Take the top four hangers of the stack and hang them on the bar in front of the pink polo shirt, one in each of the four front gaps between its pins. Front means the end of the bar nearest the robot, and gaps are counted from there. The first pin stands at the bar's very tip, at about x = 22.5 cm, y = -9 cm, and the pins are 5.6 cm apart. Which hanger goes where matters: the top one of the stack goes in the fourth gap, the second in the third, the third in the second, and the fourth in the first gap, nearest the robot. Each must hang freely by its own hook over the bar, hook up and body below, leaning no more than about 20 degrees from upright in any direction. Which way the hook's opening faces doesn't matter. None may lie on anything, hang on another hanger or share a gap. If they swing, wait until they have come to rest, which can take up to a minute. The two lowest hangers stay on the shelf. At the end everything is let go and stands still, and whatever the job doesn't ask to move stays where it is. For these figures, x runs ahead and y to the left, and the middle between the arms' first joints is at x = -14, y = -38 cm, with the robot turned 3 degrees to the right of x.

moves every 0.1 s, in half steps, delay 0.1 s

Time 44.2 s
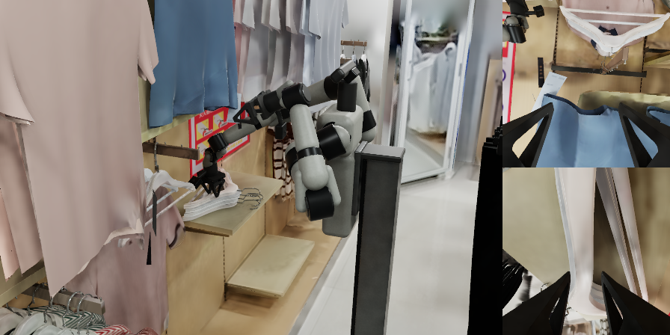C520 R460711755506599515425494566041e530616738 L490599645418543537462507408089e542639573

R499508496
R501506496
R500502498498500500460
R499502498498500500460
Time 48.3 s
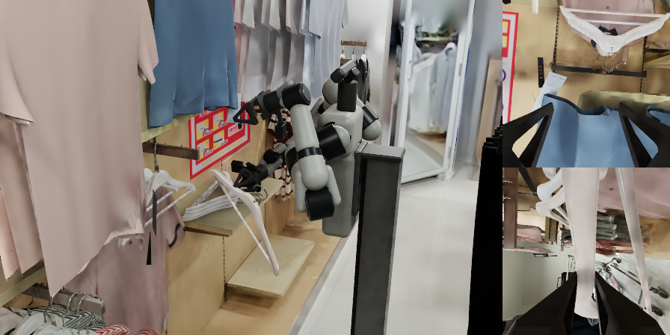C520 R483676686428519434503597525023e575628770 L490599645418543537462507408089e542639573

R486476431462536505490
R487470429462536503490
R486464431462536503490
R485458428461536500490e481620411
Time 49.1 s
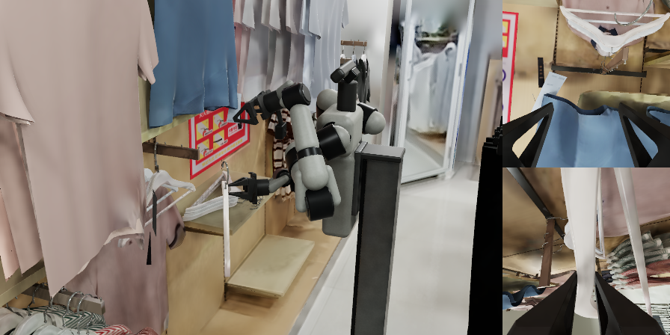C520 R476667663402497480502596473023e568668742 L490599645418543537462507408089e542639573

R489450444469528499490
R489460460477522500490
R491462469481518501490
R498476485491510502490
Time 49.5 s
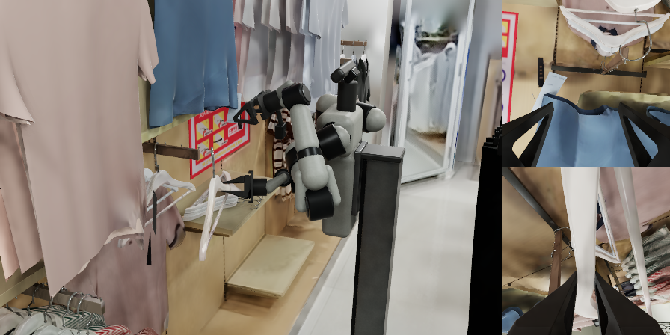C520 R474661654400499499499590456023e564677721 L490599645418543537462507408089e542639573

R500482492497504503490
R500490500e503502495
R499488498
R499492496
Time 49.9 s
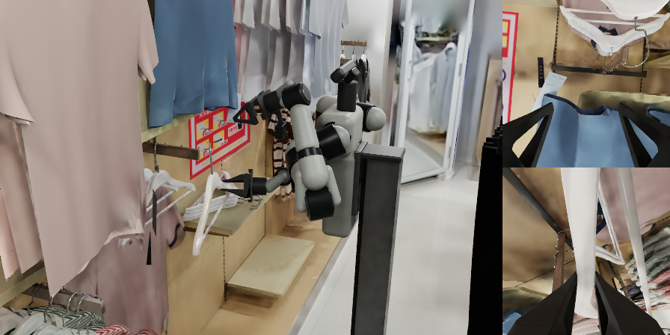C520 R474659653400499502498588453023e564678716 L490599645418543537462507408089e542639573

R499492498
R499492498
R499496498
R500496500
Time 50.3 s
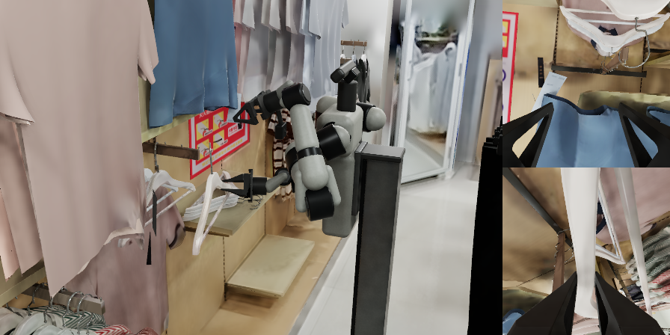C520 R474659653400499502498588453023e564678716 L490599645418543537462507408089e542639573

hold
hold
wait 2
R484506500500504500490
R468512502500506500490
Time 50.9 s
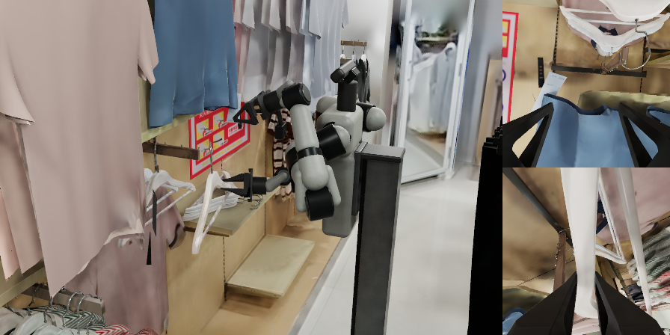C520 R473659653400498503497589454023e563678715 L490599645418543537462507408089e542639573

R449506514500512502490
R443498521498516501490
R436492523498518501490
R439492522498518501490
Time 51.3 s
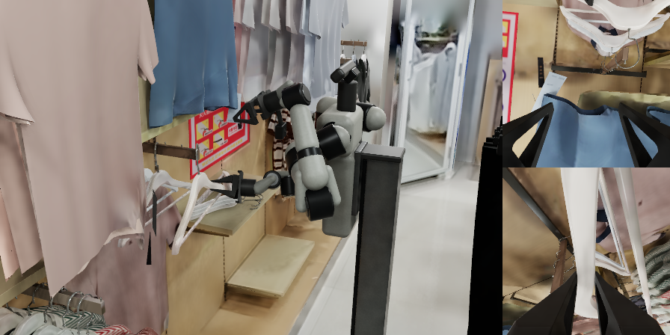C520 R464660656401497511492589455023e560678711 L490599645418543537462507408089e542639573

R434494525498512501490
R430494524
R446500519
R466502512e494498492
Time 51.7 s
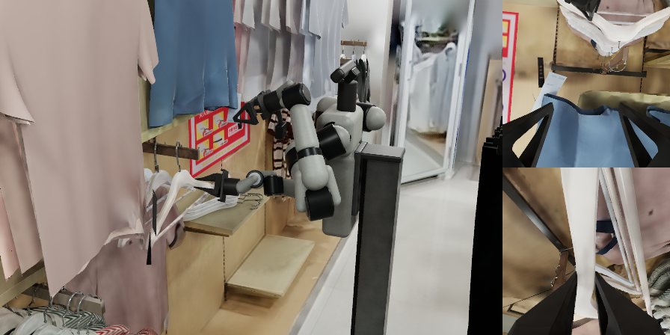C520 R451660662402497518489589455023e556676707 L490599645418543537462507408089e542639573

R483514504e506506491
R490524508
R497524503
R499518504
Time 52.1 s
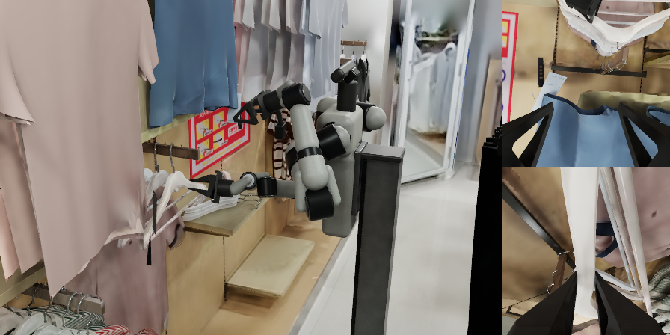C520 R447662662402496518489588455023e556676706 L490599645418543537462507408089e542639573

R499514504
R501514504
R501512502
R501510502
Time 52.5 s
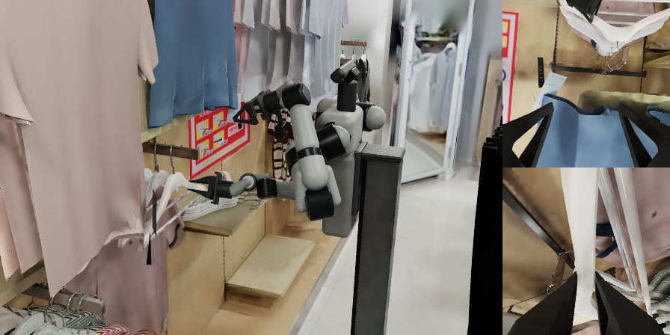C520 R447663663402496518488588454023e556677706 L490599645418543537462507408089e542639573

R501510502
R501510504
R501510504
R501508502
R501506502
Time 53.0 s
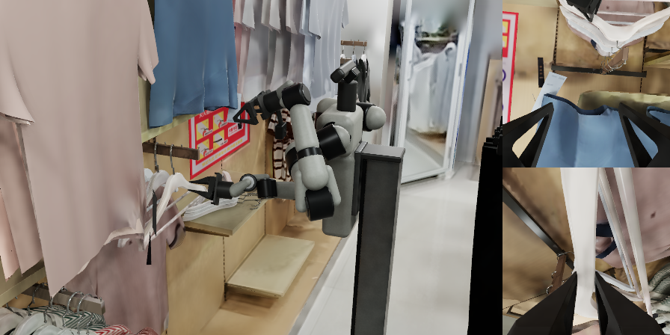C520 R447664663402496518488588454022e556677706 L490599645418543537462507408089e542639573

hold
hold
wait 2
R500502500500500498530
R500502500500500498530
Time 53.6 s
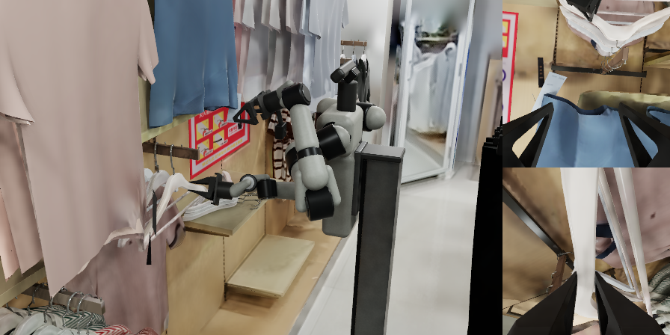C520 R447664663402496518488588455024e557677706 L490599645418543537462507408089e542639573

R500502498500500500526
R500500498500500500507
hold
hold
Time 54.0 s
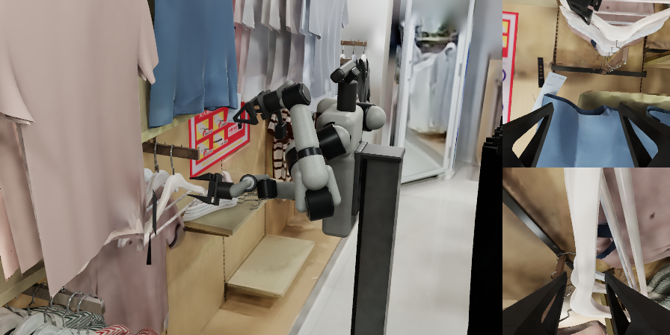C520 R447664663402496518488588454051e557677706 L490599645418543537462507408089e542639573

hold
R514498493
R528496486
R553502485505492503500
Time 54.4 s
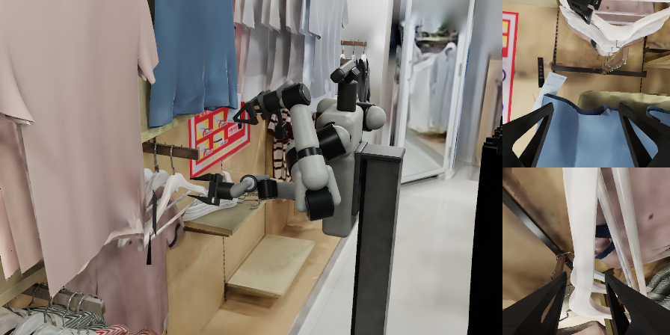C520 R448665662402497518489588455051e558677707 L490599645418543537462507408089e542639573

R568506492513486507500
R572522510527476509500
R567528521537466509500
R554528532541464508500
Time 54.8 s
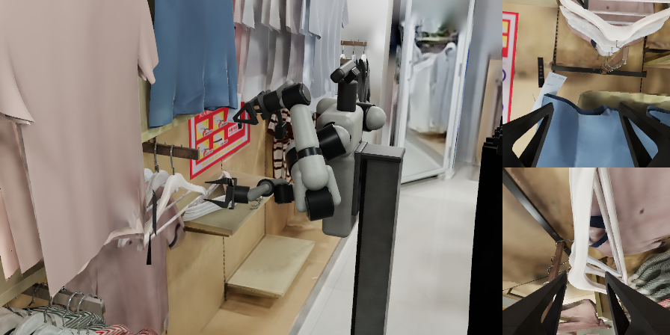C520 R461667661400491504490592463051e564678718 L490599645418543537462507408089e542639573

R545528536543464509500
R539524534543462509500
R533522541546464507500
R526520546546466507500
